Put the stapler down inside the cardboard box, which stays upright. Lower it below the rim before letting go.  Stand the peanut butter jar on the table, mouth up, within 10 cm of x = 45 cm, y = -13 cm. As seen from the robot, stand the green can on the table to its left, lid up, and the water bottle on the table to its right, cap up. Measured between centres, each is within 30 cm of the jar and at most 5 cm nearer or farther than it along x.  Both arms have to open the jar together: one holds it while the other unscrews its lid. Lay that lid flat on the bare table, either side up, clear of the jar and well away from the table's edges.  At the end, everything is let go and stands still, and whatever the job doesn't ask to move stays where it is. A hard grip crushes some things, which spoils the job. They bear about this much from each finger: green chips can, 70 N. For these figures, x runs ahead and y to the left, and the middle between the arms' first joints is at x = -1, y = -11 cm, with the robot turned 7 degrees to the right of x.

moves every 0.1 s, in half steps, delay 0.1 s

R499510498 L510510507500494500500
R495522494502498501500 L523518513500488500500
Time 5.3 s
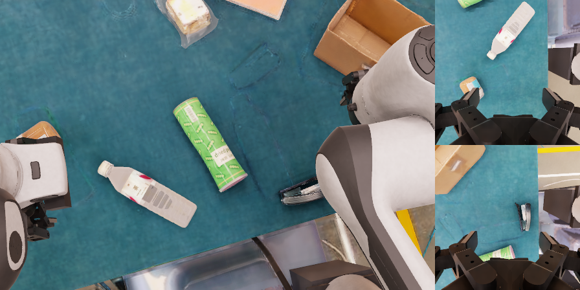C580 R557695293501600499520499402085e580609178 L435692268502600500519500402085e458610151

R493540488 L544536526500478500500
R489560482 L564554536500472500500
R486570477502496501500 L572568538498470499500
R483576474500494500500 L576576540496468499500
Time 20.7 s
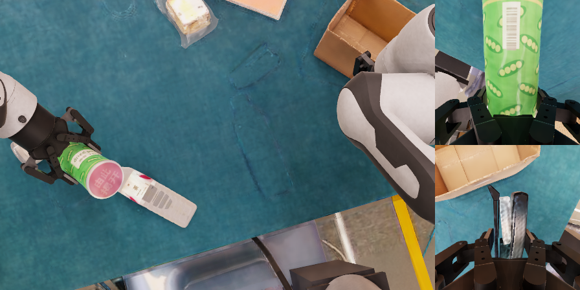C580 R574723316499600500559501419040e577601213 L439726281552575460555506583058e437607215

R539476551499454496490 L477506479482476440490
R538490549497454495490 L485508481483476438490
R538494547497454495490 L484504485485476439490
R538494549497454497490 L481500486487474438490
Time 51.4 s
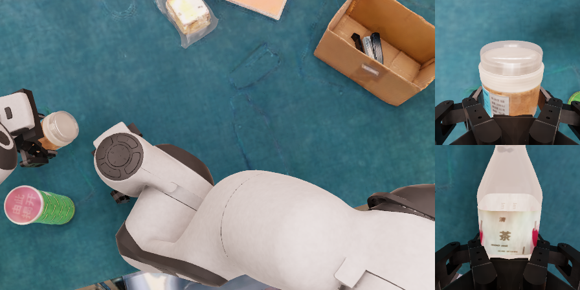C580 R467751278498600501581501559053e544610237 L413753301528596508530499405067e427611220

R531460509533550514490 L522496509507544469490
R527460506533548514490 L524496509508544467490
R525460506533548514490 L524496509506544466490
R524460505533548514490 L525496507506544466490
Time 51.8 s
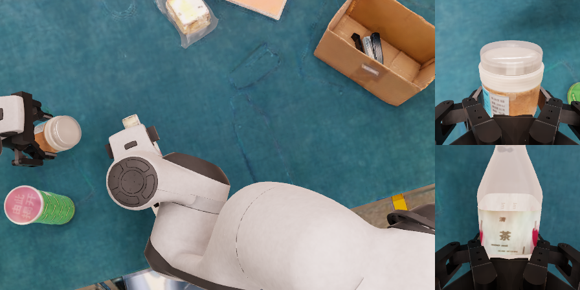C580 R470747282496598517593498536053e547608233 L415753301540592501508498400067e423614221

R524458503531548514490 L525496507503544468490
R524460503532546512490 L539496503502544467490
R530460505533544508490 L551496499500542465490
R543462511538538507490 L573496495499536462490
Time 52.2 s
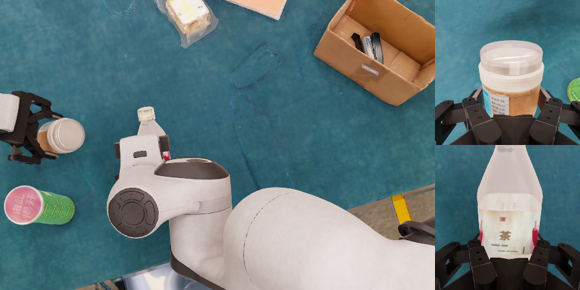C580 R472744284498594533599498512053e548607230 L419753301552585491487497401067e418618224

R551464517540530506490 L588498491498532460490
R548470514534520504490 L576496491498524466490
R560476516537514503490 L583494489496524465490
R571478519541510502490 L587492489496522463490
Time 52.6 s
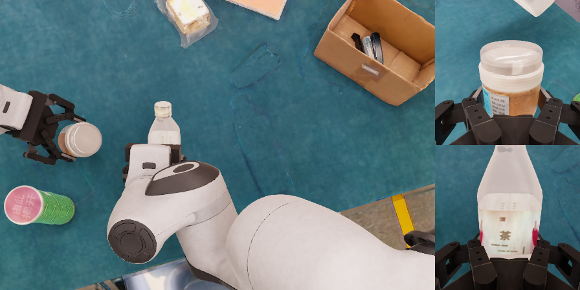C580 R477742289504587549600497496053e550606228 L430754299562576480473497404067e414623228

R569480514537508503490 L576488490497520468490
R575480514539506503490 L584490492496520465490
R576478519543506503490 L592488492493522462490
R567476514539504503490 L583488494493520467490
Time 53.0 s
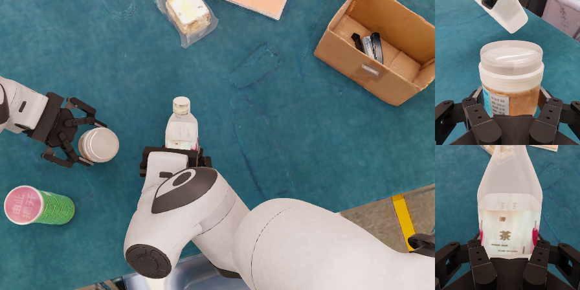C580 R486742294509577564599497491053e550606228 L440755296569566471464496407067e411627232

R569478514539504503490 L589488495494520465490
R571478515541504502490 L593488495493520462490
R563478513537502503490 L581486495493518467490
R565480513539502501490 L587486495492518464490
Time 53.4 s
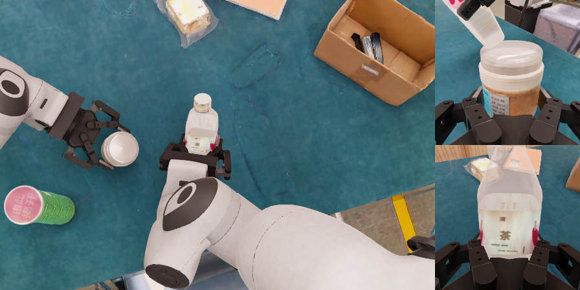C580 R496740300514563577599496485053e550606227 L452756294574555460455496411067e409633237

R568484516541502502490 L592484494488520463490
R557488513537500503490 L583482496491516466490
R562496517540500499490 L589484495490518464490
R563500519542500498490 L591484496488518463490
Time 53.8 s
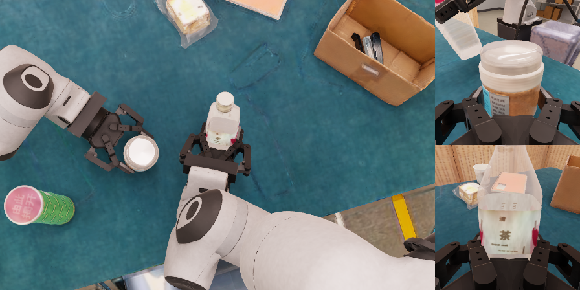C580 R507737305519545587598497480053e549606228 L465757291576541449446496416067e409641244

R550504515536500498490 L574480497489514467490
R545512511534498500490 L564486503492512472490
R538514512530496498490 L551488505493508475490
R527512508525494501490 L536484507496506480490
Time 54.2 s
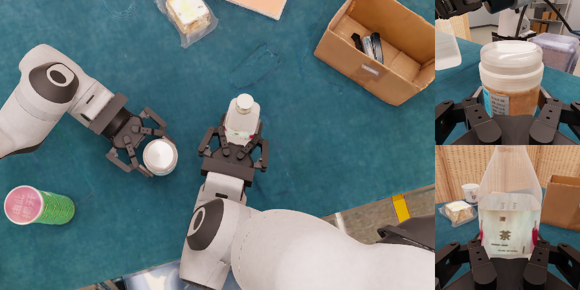C580 R516737309524528593597497476053e544609231 L475759289575530441440496420067e409649249

R516522503516494501490 L523488507497502482490
R506528500511492503490 L514492508500500487490
R497530497509492505490 L508496509500500487490
R490530499507490506490 L506498508501500490490
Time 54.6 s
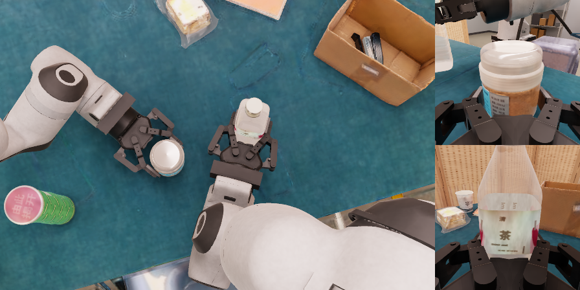C580 R520739310526522594597497474053e539612234 L477760289576527441439497421067e409653251

R488528498505490506490 L505498506501502490490
R485526500505490506490 L505498506503502490490
R488524498505492506490 L505498506503502490490
R488524498505492506490 L505498506502502492490
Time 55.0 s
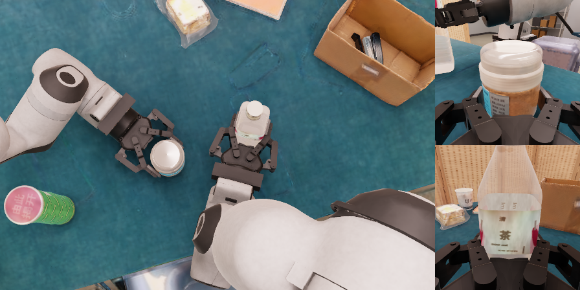C580 R520743310525522594597497475053e536614236 L477763290576526441440496420067e409655252

R488520498505492506490 L505496506504504493490
R488518498505492506490 L505498506504502493490
R488516498505492506490 L505502504504502493490
R488512498505490506490 L505502504504502493490
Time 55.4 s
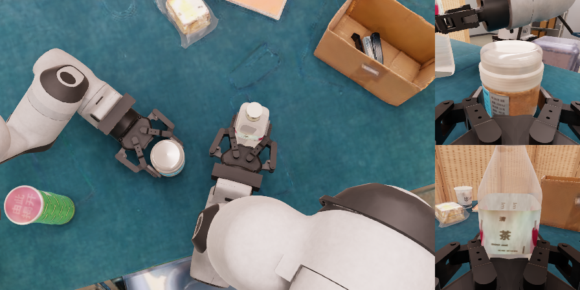C580 R520745310526521594597497474053e533616238 L477763290576525441439496421067e409656252

R489512497503490505490 L505502504504502493490
R489512497503490505490 L505502504504502493490
R489512497503492505490 L505502504504502493490
R489512497503492505490 L505502504504502495490
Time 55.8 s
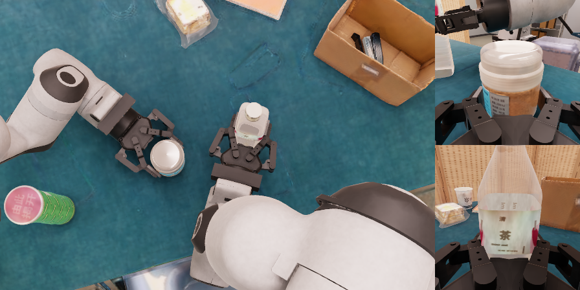C580 R520745310526521594597497474053e533616238 L477763290577525441439497421067e409656252

R489512497502492507490 L505500504
R490512497501492504490 L505500504
R493512496499494504490 L505500504
R497510495 L503500503
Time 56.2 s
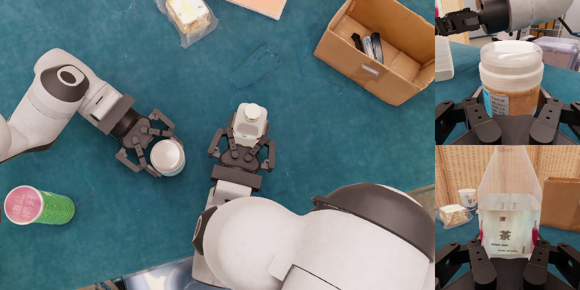C580 R518745310523519595597499477053e532617238 L477763290576524440439499421067e409657252

R500510494 L503500503
R500510494
R502510494
R502510494
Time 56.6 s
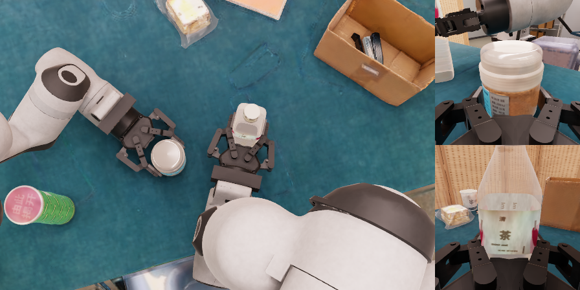C580 R518745310522519596597500478053e532617238 L477763290576524440438499421067e409657253

R501508498
R501506504
R501506504496498501531
R501506502496500501531
R502506501496500501531
R504504501498502501524
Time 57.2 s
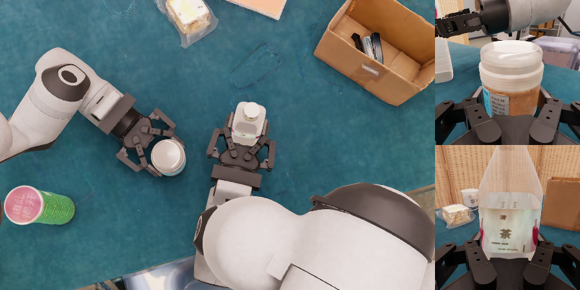C580 R518746311521519596598500479066e532617238 L477763290576524440438499421067e409657253

R503500503498502501513
R501496502
R501496504
R501494502
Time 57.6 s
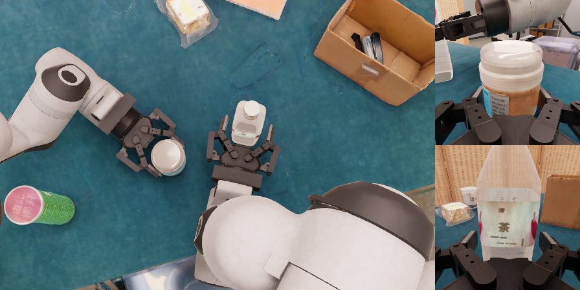C580 R518747310521520596598500479085e531617238 L477763290576524440438499421067e409657253

R501494502
R502494501
R502494501
R502494499
R502494499
R502494499
R499488489
R498484479
R494474452
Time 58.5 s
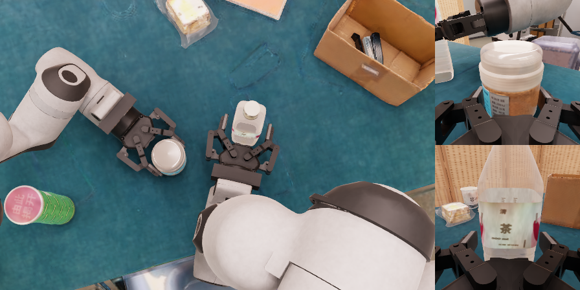C580 R517746311521521596598500478085e532617238 L478763290576524440438500421067e409657253

R490464424
R495468427
R487458419499500498500
R485452416499500498500
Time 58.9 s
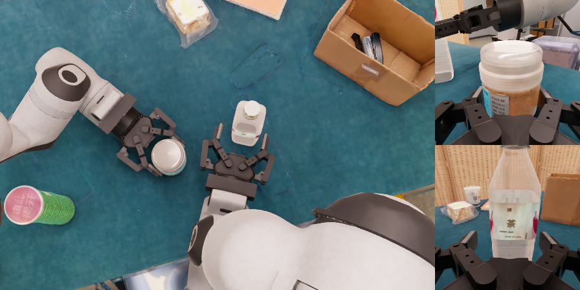C580 R514744303521523595598501479085e534614234 L478763290576524440438500421067e409657253

R492460435
R472460448487504500500
R455460461476506503500
R437462475465510506500
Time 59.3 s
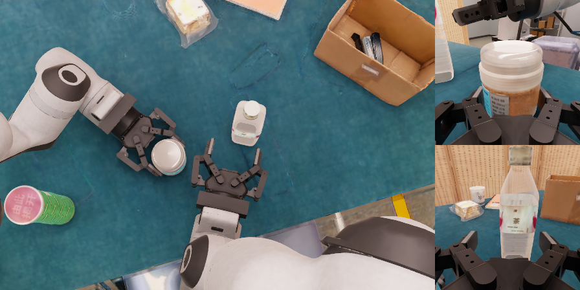C580 R510740296520526594598500479085e538611228 L478763290576524440438500421067e409657253

R419456484459510511500
R431464492466510509500
R432470496464510508500
R434480497460512509500
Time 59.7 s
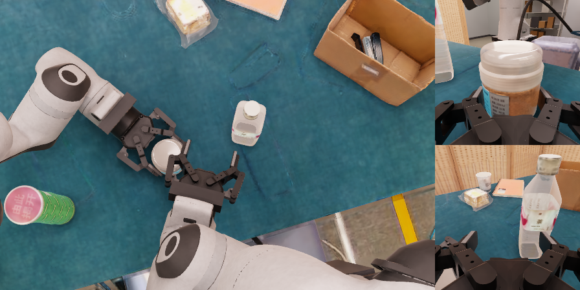C580 R497733294521546586597501476085e548606224 L478763290576524440438500421067e409657253

R445490494465510506500
R436488497462510509500
R434488497458512508500
R451494496465510506500
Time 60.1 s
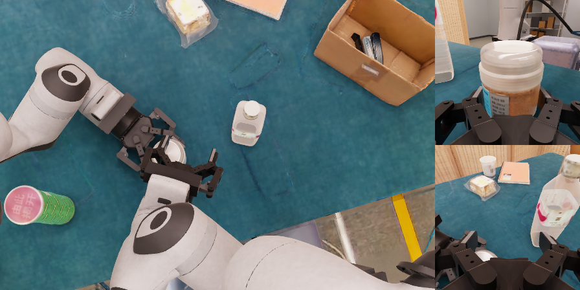C580 R488731294521560577596501472085e551605223 L478763290576524440438500421067e409657253

R459494496462510509500
R469502491457510512500
R481506488450510514500
R486504490447508515500
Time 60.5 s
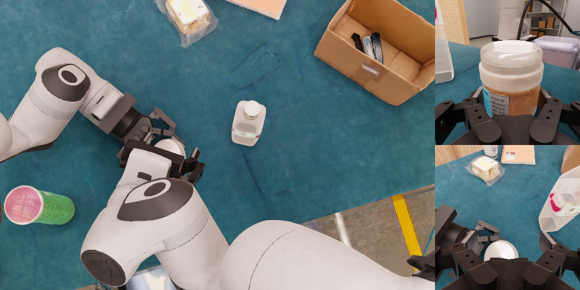C580 R480729294520576562595501469085e552605224 L478763290576524440438500421067e409657253

R493504489447508515500
R493506488447508515500
R494508486447508517500
R491508483447508517500
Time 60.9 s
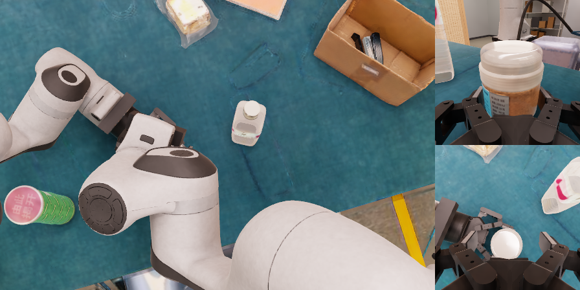C580 R478728294514591539594501465085e555604225 L478763290577524440439500421067e409657253

R489510482449508518500
R489512482449508518500
R489522482456506514500
R493534483466504509500
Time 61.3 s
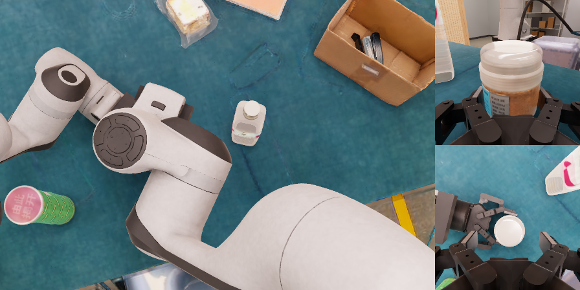C580 R476727294504599515592502462085e556604226 L478763290577524440439500421067e409657253

R493542481474504505500
R492546477477504501500
R490548478482502499500
R489548482486502498500
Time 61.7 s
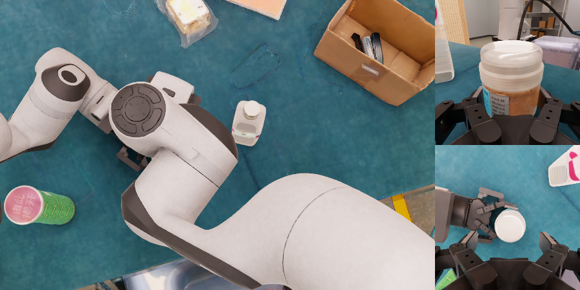C580 R477728294499600506592503460085e556604227 L478763290577524440439500421067e409657253

R488548484488502498500
R488546484488502498500
R488540486490502499500
R489536486490500499500
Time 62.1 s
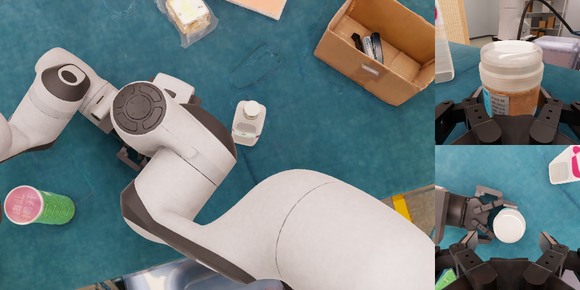C580 R477731294499600504592502460085e554605228 L478763290577524440439500421067e409657253

R489532486490500499500
R489530486490502499500
R489528486490502499500
R489528486490502499500
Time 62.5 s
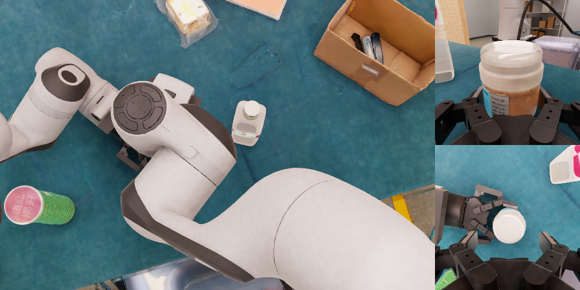C580 R477732293499600504592502460085e554605229 L478763290577524440439500421067e409657253

R491526489492500498500
R492520491494500498500
R493510494
R495500494
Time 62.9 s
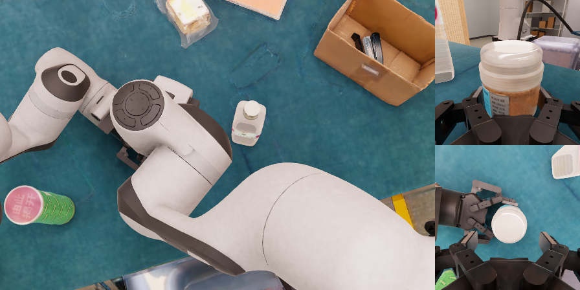C580 R476736292500600500591500459085e552606231 L478763290577524440439500421067e409657253

R501494498
R502492499
R505492497
R507494498
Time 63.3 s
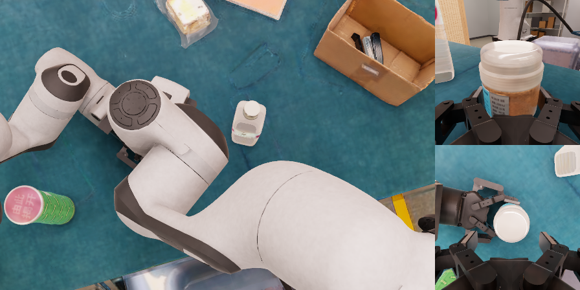C580 R475736292500600500591500460085e551606232 L478763290577524440439500421067e409657253

R507494496
R507494496
R507494496
R507494498
R505494497
R505494497
R503496497
R503500497
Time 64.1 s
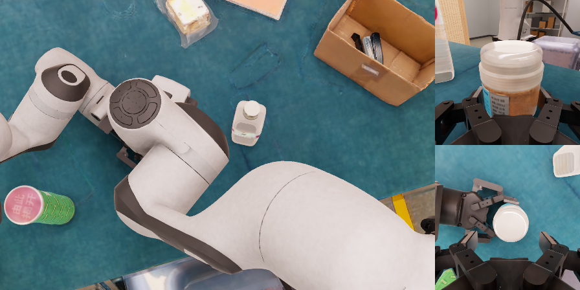C580 R475735292500600500591500459085e551606231 L478763290577524440439499421067e409657253

R503502497
R503504497
R503504497
hold
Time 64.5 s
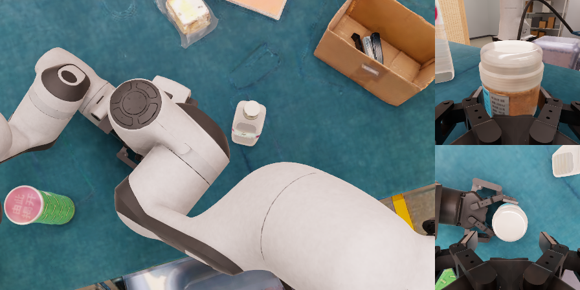C580 R475735292500600500591500459085e551606231 L478763290577524440439499421067e409657253

hold
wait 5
R499508502
R500516500
R500536500
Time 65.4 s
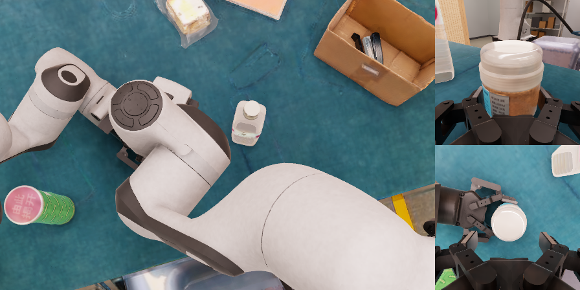C580 R476735292500600500591500460085e552606231 L478763290577524440439499421067e409657253

R501554498
R498568499
R495580503
R492578506
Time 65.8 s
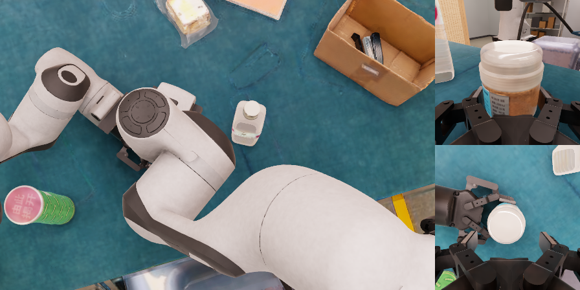C580 R477740290499600500591501460085e551607232 L478763290577524440439499421067e409657253

R491572508
R491558510
R490544512
R490530512
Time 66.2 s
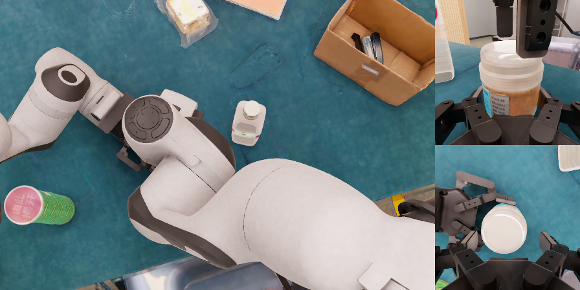C580 R477747290499600500591501460085e547609235 L478763290577524440439499421067e409657253

R490522512
R490518512
R490518512
R490518512
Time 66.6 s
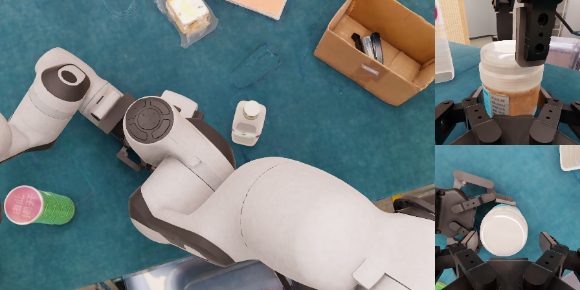C580 R477749290499600500591501459085e546609236 L478763290577524440439499421067e409657253

R490514512
R493510510501500496460
R495504509501500498460
R499500504501500498460
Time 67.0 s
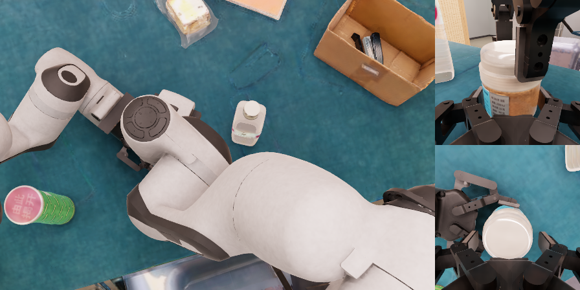C580 R476751291500600499592500460075e544611238 L478763290577524440439499421067e409657253

R502496501501502498460
R502496501502502499460
R502496501500502500460
hold
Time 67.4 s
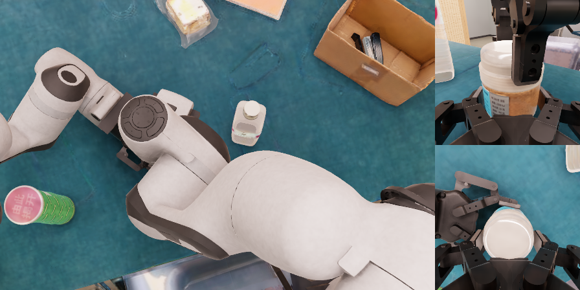C580 R476751291500600500592500460068e544611238 L478763290577524440439499421067e409657252

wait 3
R500496500500484500490
R500496500500468500490
R502496501500452500490
R500496500500444500490
R500496500500440500490
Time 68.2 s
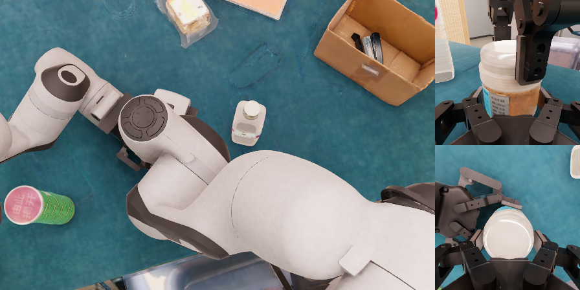C580 R476751291500600500596500471068e544611238 L478763290577524441439499421067e409657252

R500496500500438500490
R500496500500438500490
R500496500500438500490
R500496500502440501490
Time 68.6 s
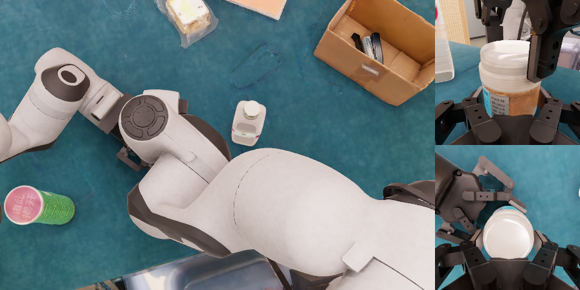C580 R476751291500600500600500498068e545611239 L478763290577524441439499421067e409657252

R500496500502440501490
R500496500502440501490
R500496500500438500490
R498494499500438500490
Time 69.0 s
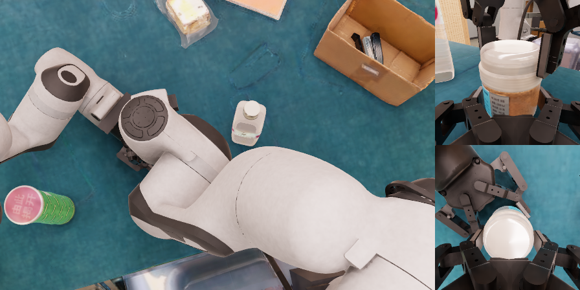C580 R476751291500600500597500526068e545611239 L478763290577524441439499421067e409657252

R498494499500438500490
R498494499502440501490
R498494499502440501490
R498492499502440501490
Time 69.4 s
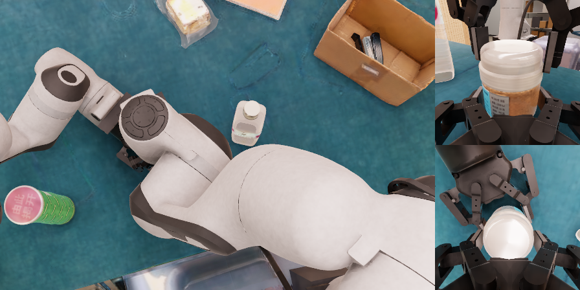C580 R476751291500600500586500551068e546611240 L478763290577524441439499421067e409657252

R498490499500438500490
R498488499500438500490
R498486499500438500490
R498476499502454501490
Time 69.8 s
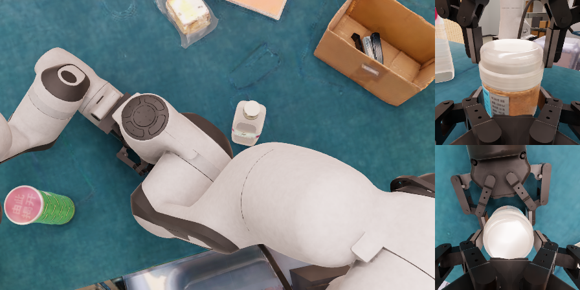C580 R476751291500600499568501573068e547611241 L478763290577524441439499421067e409657252

R498466499502468501490
R498442499502478501490
R498420499502480501490
R498416499502482501490
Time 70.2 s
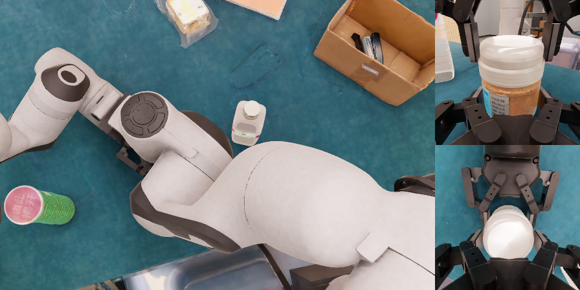C580 R476749291500600499557501582068e548610240 L478763290577524441439499421067e409657252

R499420498501486502490
R499440498501490502490
R506466487498494501490
R509484478494494500490 L496500505
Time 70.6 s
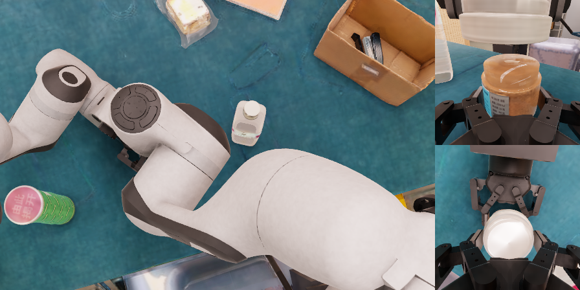C580 R474739294500600502553498584068e551608236 L478763289577524440439499421067e409657252

R509492476494494500490 L496500505
R509494476494494500490 L496500505
R509494476494496500490 L496500505
R510492480496496499490 L496500505
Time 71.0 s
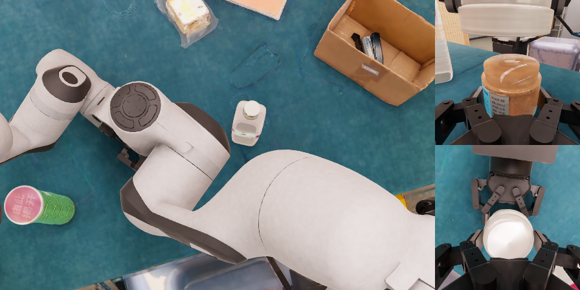C580 R474739294500600501553499585068e551607235 L478763289577523440439499421067e409657252

R511492484 L496500505
R509492490 L496500505
R508496494 L496500505
R505498497 L496500505
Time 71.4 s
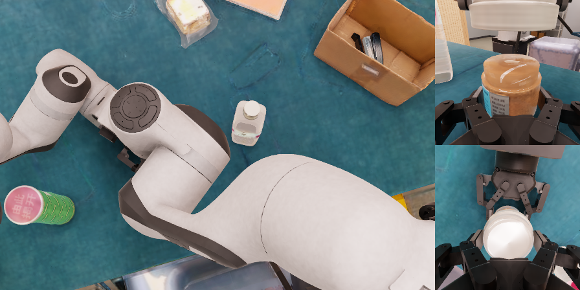C580 R475738292500600500551500586068e552607234 L478763290577524440439499421067e409657252

L496500505
L497500503
hold
R498502501
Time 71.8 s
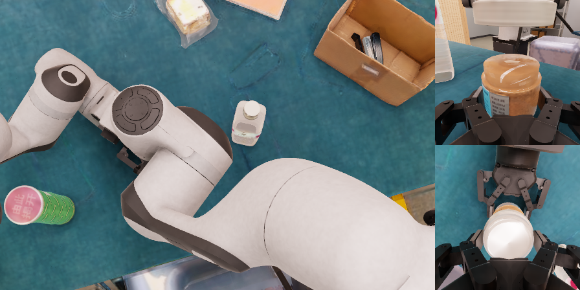C580 R476737291500600500551500586068e552606233 L478763290577524441439499421067e409657252

R498502501
R498502501
R498502501
R498502501
R498502501
R498502501
R498502501
R498502501
R498502501
R498502501
R498502501
R498502501
R489502488499506502490 L502500501501500498518
R478502475499512502490 L502500501501500498518
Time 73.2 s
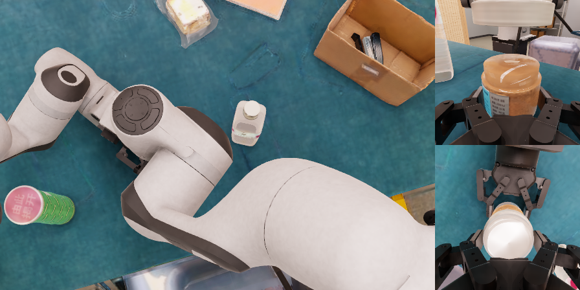C580 R476737291500600500551500586068e552606233 L477763290576524440439499421067e409657252

R463500449500522500490 L502500501501500498518
R450500429500528500490 L501500502501500498513
R444498416500530500490 L501502502
R443508412500532500490 L498502506
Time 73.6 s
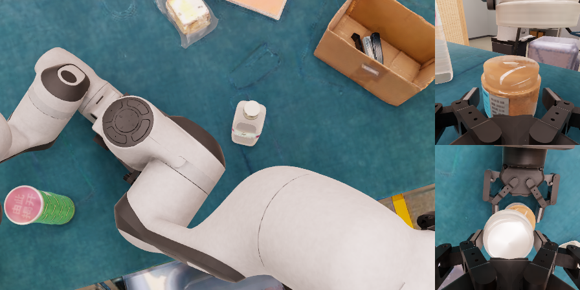C580 R471737285500600500559500580068e551606232 L477763290576524440438500421085e409657252

R444516414500532500490 L493500508
R450522422500532500490 L491498510
R456546437500528500490 L483494516
R464570447501524498490 L475490520
